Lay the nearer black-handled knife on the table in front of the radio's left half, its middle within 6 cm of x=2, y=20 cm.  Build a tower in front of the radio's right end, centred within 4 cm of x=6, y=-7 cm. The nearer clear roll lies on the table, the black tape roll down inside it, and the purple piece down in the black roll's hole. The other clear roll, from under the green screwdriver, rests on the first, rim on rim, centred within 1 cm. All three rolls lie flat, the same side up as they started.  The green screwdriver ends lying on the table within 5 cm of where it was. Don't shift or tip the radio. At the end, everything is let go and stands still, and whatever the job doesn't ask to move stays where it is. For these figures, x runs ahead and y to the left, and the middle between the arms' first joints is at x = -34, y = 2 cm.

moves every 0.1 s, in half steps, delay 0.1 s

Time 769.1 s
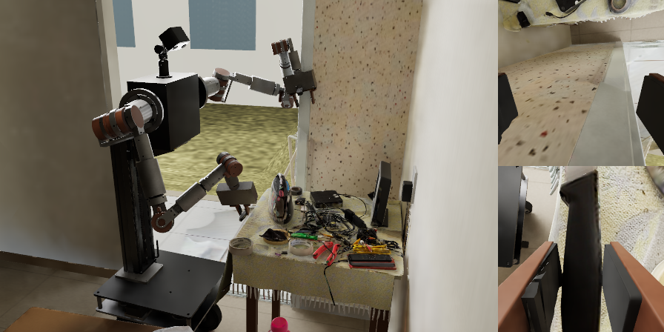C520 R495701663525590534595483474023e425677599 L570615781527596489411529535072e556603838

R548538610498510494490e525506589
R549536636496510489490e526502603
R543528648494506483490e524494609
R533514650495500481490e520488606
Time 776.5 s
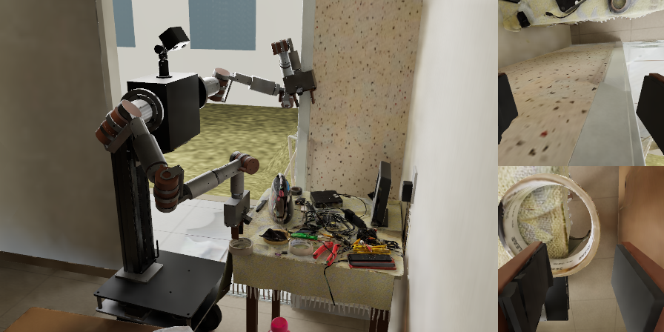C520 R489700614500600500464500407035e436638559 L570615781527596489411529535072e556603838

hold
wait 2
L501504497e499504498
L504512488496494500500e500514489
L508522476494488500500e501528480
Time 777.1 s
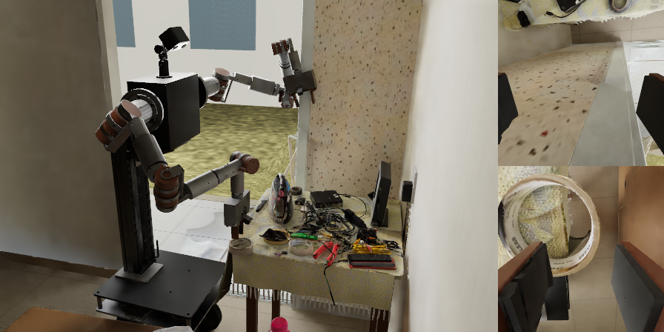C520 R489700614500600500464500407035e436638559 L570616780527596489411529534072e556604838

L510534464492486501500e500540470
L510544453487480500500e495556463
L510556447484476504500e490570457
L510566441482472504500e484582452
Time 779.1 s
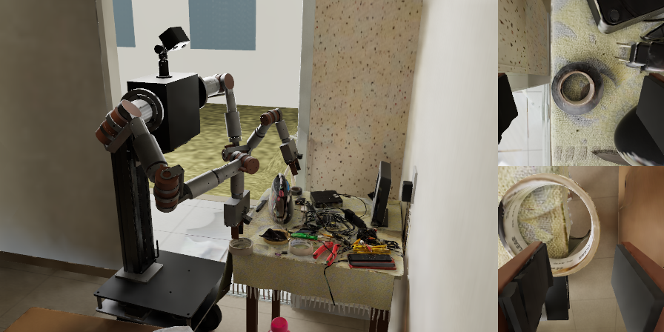C520 R489700614500600500464500407035e436638559 L558693755533593484476492403072e494681800

L477528519500480504500e457510495
L486516509500490504500e477506496
L495506504e491502499
hold
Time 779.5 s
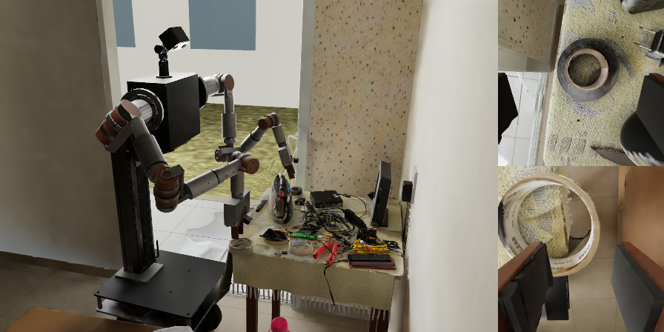C520 R489700614500600500464500407035e436638559 L554698758531594488488491401072e486683798

hold
hold
hold
L505510502504500509470
L508518504507500519470
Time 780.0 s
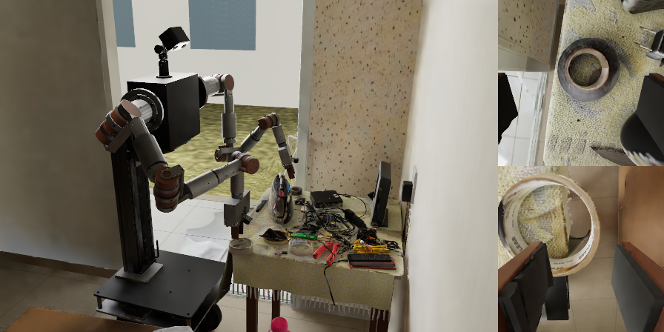C520 R489700614500600500464500407035e436638559 L554699759530595488489491401062e486683798

L510512503505500513490
L510512503504500511500e542490516
L510514503506500515500e549488518
L513512506507500514500
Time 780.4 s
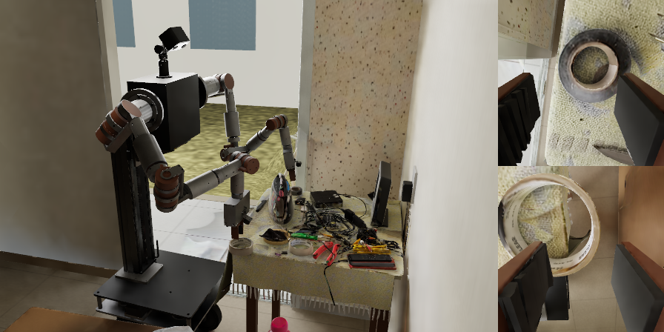C520 R489700614500600500464500407035e436638559 L556702759518598492489494401044e493680798

L508506504505500507500
L505506502503500507500
L505510502504500511500e529490510
L507510502504498509500e533490515
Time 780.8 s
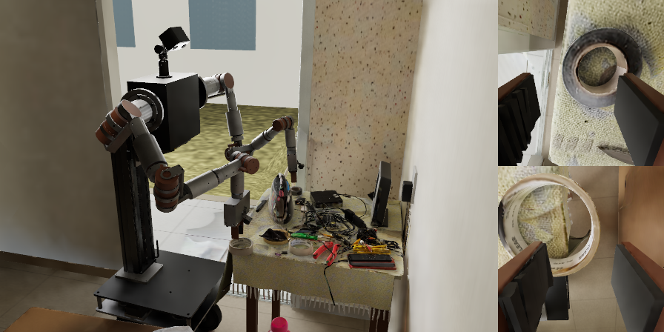C520 R489700614500600500464500407035e436638559 L557704759510599495490496401044e498678798

L508510504503500507500
L505508502503500507500
L503506503502500506500
L504506500501500504500
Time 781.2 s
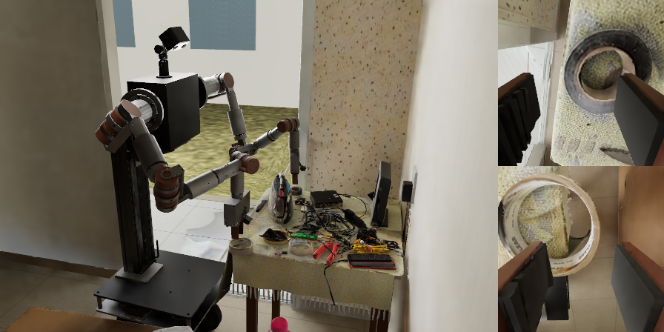C520 R489700614500600500464500407035e436638559 L558706760505600497490498400044e503677799

L503506501501500504500e518496515
L503506501e520496518
L503506503503500503500
L500506500
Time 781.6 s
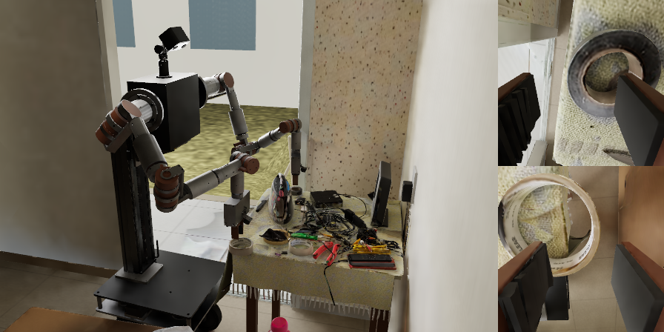C520 R489700614500600500464500407035e436638559 L558708760501600499490499400044e506676801

L502504499
hold
L500502500e511498513
L500504500e513498517
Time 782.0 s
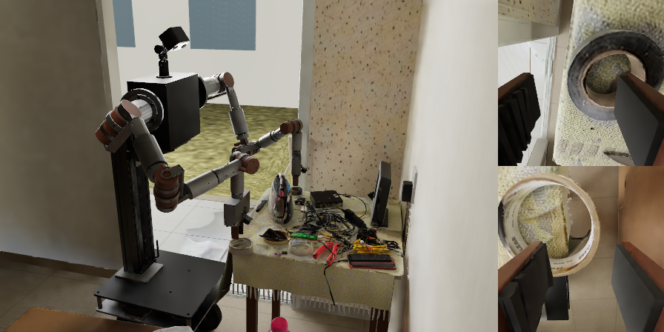C520 R489700614500600500464500407035e436638559 L558709760500600499490500400044e506675801

L501506502
L501506502
L500504500
L500504500
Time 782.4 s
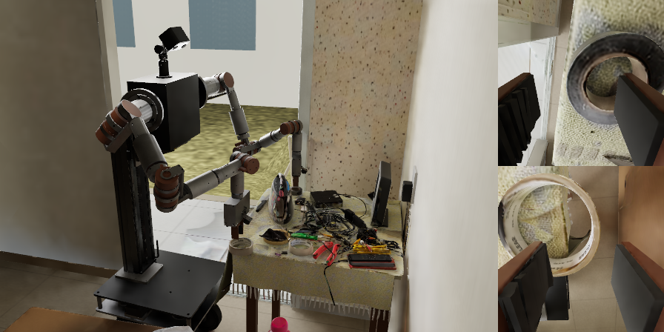C520 R489700614500600500464500407035e436638559 L559709760500600499490499400044e507675803

L500504500
L500504500
L500504500
Le510498509
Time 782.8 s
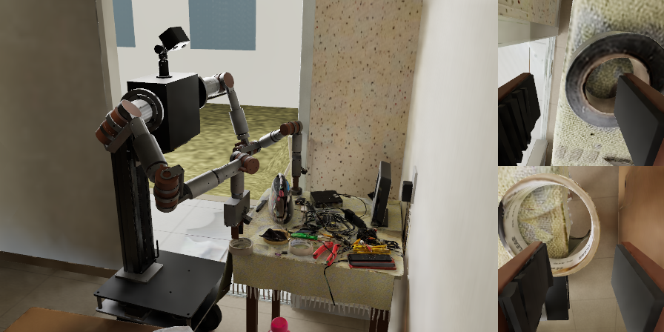C520 R489700614500600500464500407035e436638559 L559710760500600499490499400044e507676803

Le510496509
hold
hold
hold
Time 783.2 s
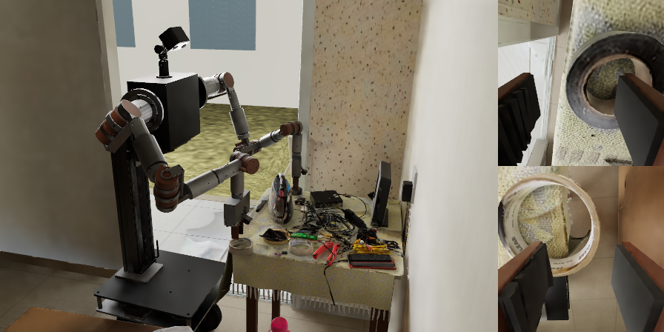C520 R489700614500600500464500407035e436638559 L559711760500600500490500400044e508675805

L500502500
L500504500
L500504500
L499504498
L499504498
L500504500
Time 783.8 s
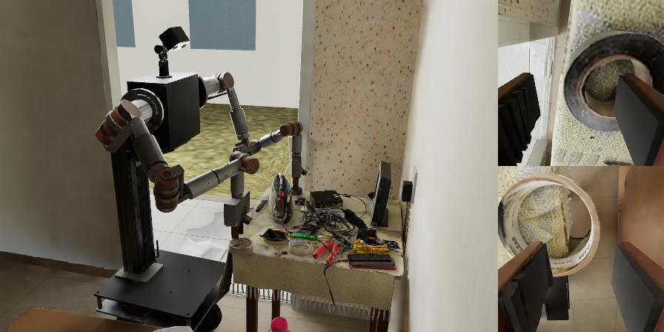C520 R489700614500600500464500407035e436638559 L559711760500600499490499400044e508676805

L500506500
L498506501
L498504501
L500504500
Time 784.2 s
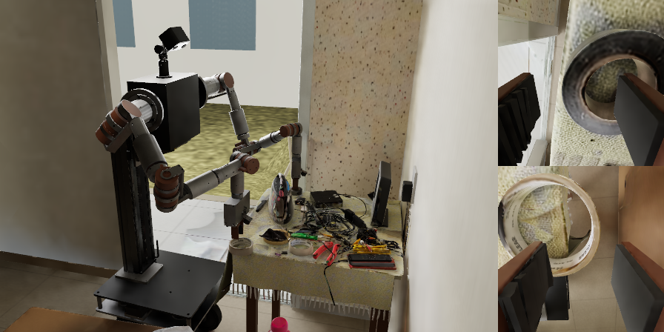C520 R489700614500600500464500407035e436638559 L558712760500600499490499400044e507676805

hold
L500504500
L500506500e507498508
L500506500e508498510
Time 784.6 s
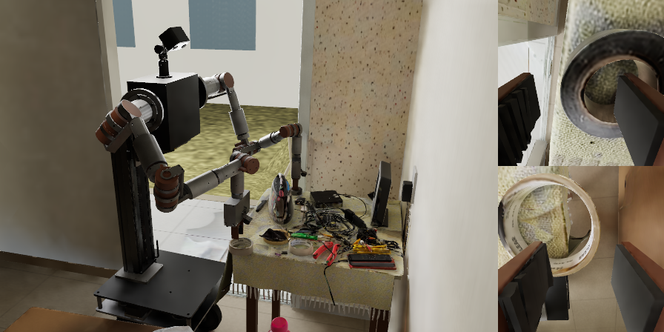C520 R489700614500600500464500407035e436638559 L558713760500600499490499400044e507676806

L501504502
L500504500
hold
L500504500
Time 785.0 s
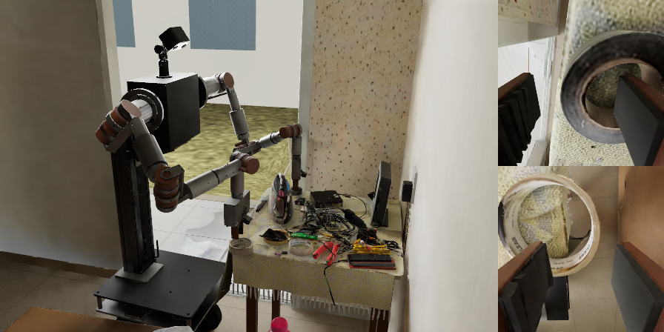C520 R489700614500600500464500407035e436638559 L558714760500600499490499400044e508676807

L500504500
L500504500
L500506500
L500506500
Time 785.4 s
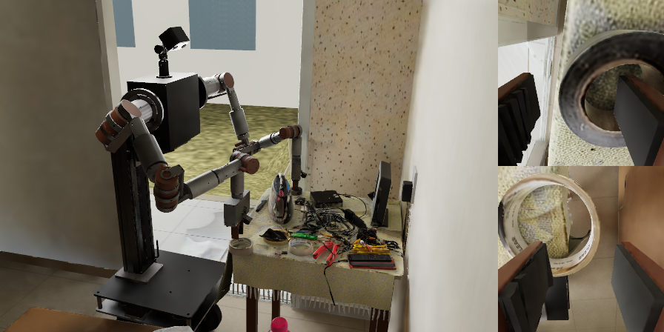C520 R489700614500600500464500407035e436638559 L558715760500600499490499400044e508676807

hold
hold
hold
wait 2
L500500500501500502460
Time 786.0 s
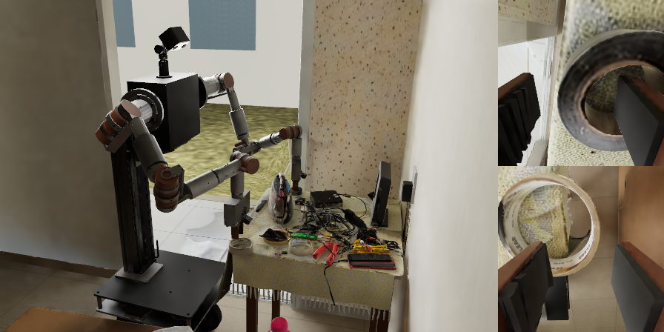C520 R489700614500600500464500407035e436638559 L558715760500600499490499400044e507676807

L500500500501500502460
L502500499500500500477
L500500500500500500477
L500500500500500500477
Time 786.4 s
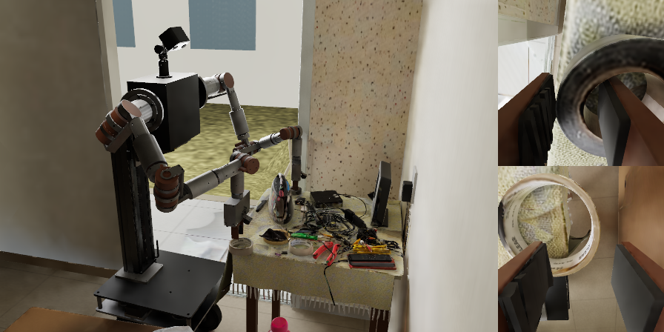C520 R489700614500600500464500407035e436638559 L558716760500600500490500400024e508676807

L500452500
L500404500
L505390496
L503390497
L502388495
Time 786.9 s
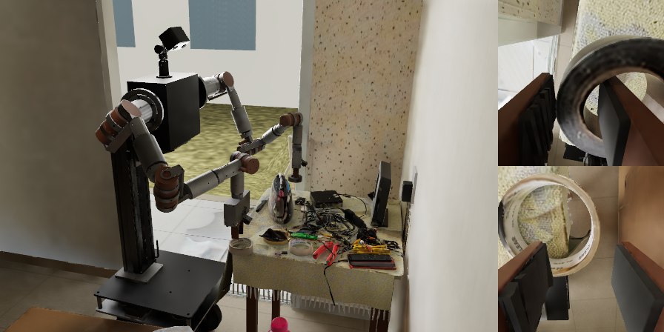C520 R489700614500600500464500407035e436638559 L558697761500600501490501400024e515670803

L504388494
L504390492e615416557
L504390492
L496390491501502497490e593398531
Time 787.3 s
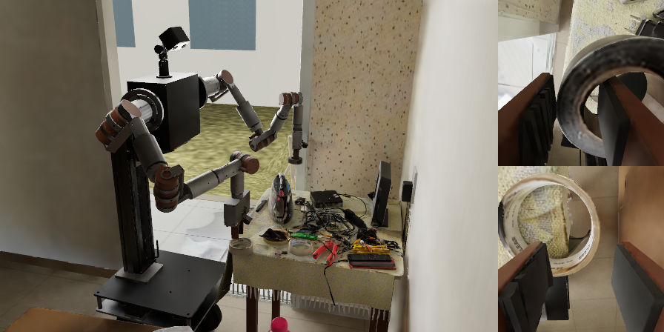C520 R489700614500600500464500407035e436638559 L558673759499600499491499400024e530657802

L491394469497500497490e570402504
L482406451485500495490
L475414434476498492490
L467426423473496491490e510460464
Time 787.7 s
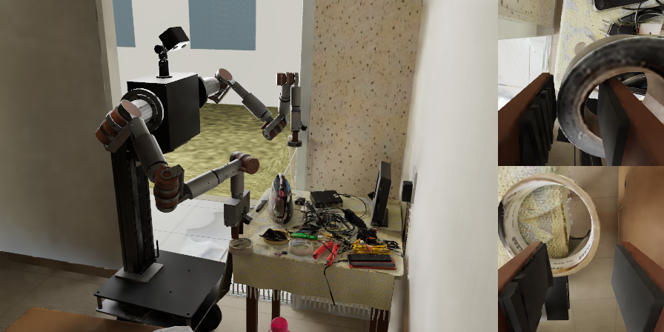C520 R489700614500600500464500407035e436638559 L555651751502600492492493401024e543640802

L464434415473496491490e513458472
L465440419476496492490
L462440416476496494490
L461440412476498492490e504458464
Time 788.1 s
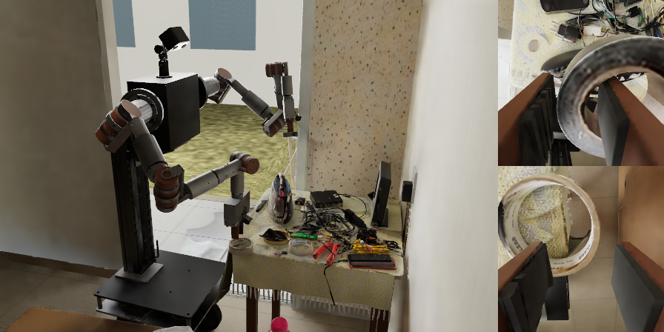C520 R489700614500600500464500407035e436638559 L547637733508596473495474404023e543633793

L461440412476498492490e508454471
L463442420478496491490
L462440416476496492490
L477466451488498496490
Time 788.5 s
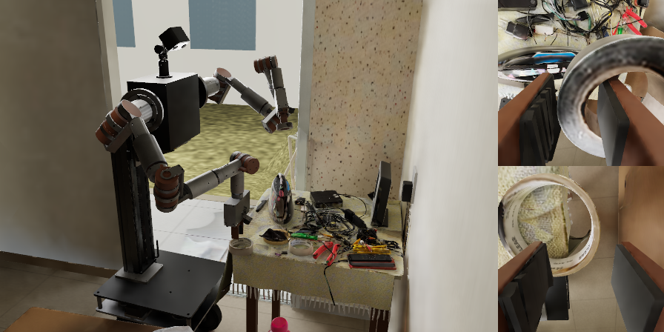C520 R489700614500600500464500407035e436638559 L539624714515589456495456410023e543626784

L494492489
hold
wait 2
L498508494e497504499
L492528478504500505490e493510492
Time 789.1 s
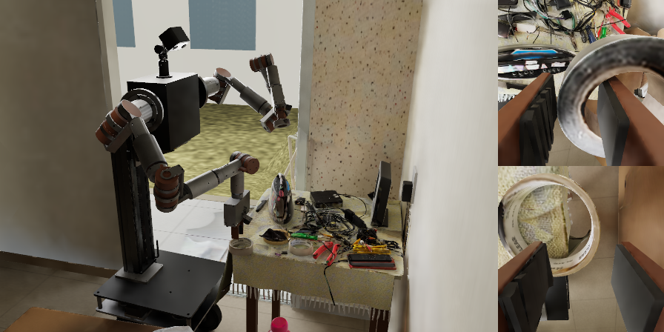C520 R489700614500600500464500407035e436638559 L536621710516587453495453412023e541624780

L484554457511500511490e484516480
L478580440515500516490e474522471
L468604431520498518490e465528464
L459626426523498517490e459530458
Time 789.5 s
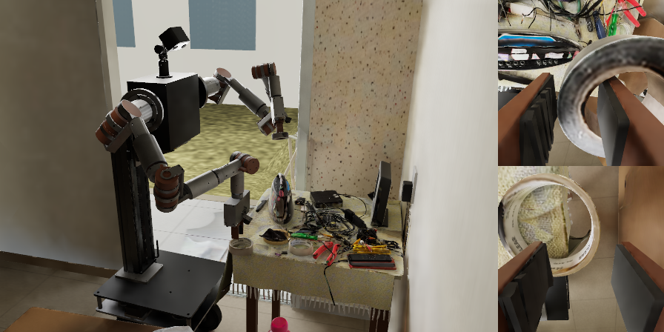C520 R489700614500600500464500407035e436638559 L534632702510591459499459409023e538627777

L451642427523498515490e452534458
L446654437524496512490e448534458
L442660447525496510490e443532457
L442658460526498505490e441528458
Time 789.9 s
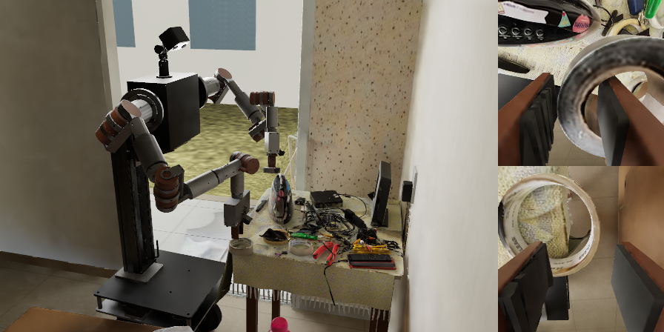C520 R489700614500600500464500407035e436638559 L524662686500597475506475403023e528634768

L445648474522498502490e443524462
L449634485520498501490e447522467
L457616493518500497490e450516470
L465592498514502497490e457512476
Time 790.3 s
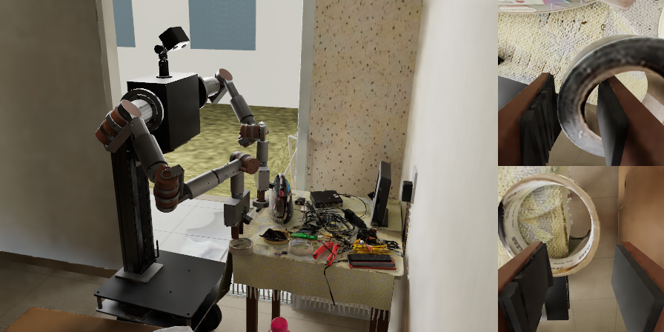C520 R489700614500600500464500407035e436638559 L511698679498600494509494401023e515640759

L475566503510502498490e470508483
L488538502506500498490e484504491
L496512501e492502496
hold
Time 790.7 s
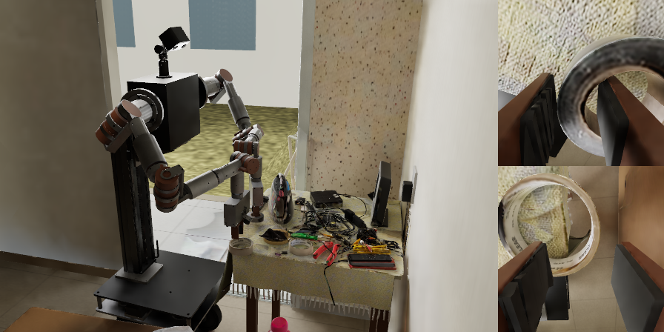C520 R489700614500600500464500407035e436638559 L507711679499600500509500400023e509642756

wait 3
L500504500
L500508500
L500508500
L500506500
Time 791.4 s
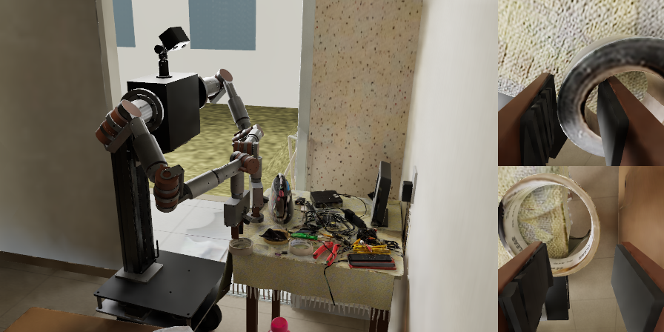C520 R489700614500600500464500407035e436638559 L507711679500600500509500400023e509642756

L498506501
L497506499
L500504500
hold
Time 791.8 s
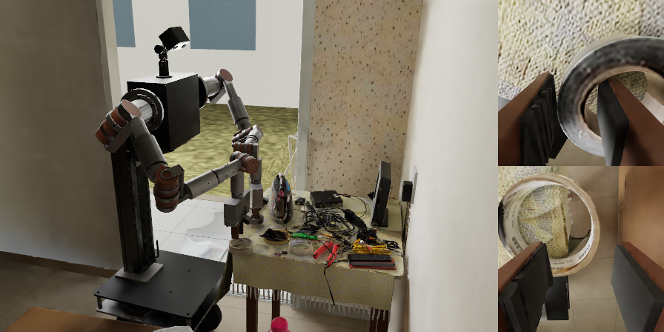C520 R489700614500600500464500407035e436638559 L507713679500600500509500400023e509642756

L500502500
L500504500
L500506500
L500506500
hold
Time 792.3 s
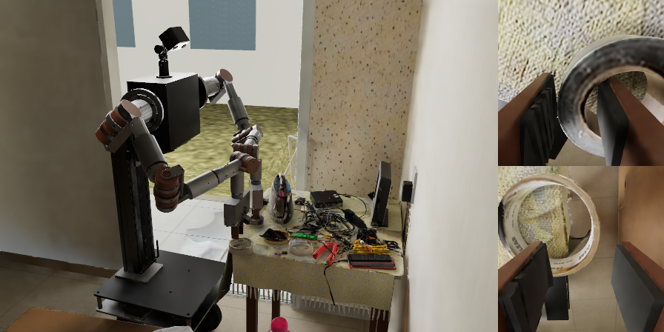C520 R489700614500600500464500407035e436638559 L507714679500600500509500400023e508643756

L500504500
L500506500
L500504500
L500504500
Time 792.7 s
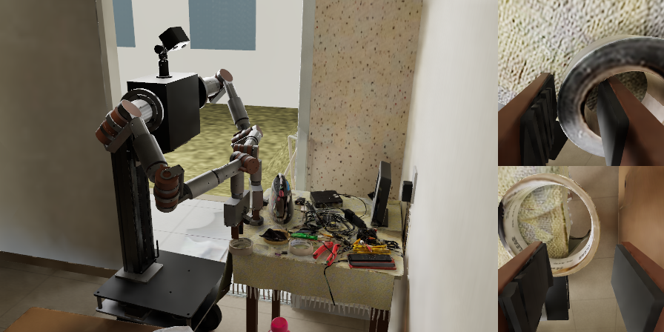C520 R489700614500600500464500407035e436638559 L507715679500600500509500400023e508643756

L500504500
hold
hold
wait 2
L500500500500500500516
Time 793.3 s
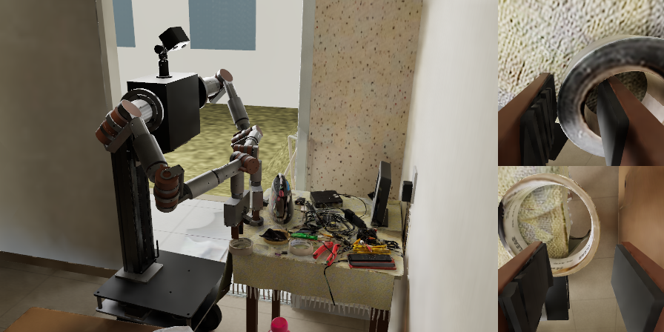C520 R489700614500600500464500407035e436638559 L507715679500600500509500400023e508643756

L500500500500500500516
L500500500500500500508
hold
hold
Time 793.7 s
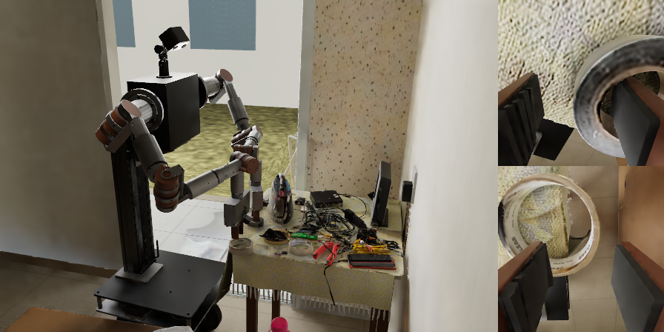C520 R489700614500600500464500407035e436638559 L507715679500600500509500400040e508643756

hold
L501468502
L500436504
L503426531497502499500
L507428559496504500500e532538552
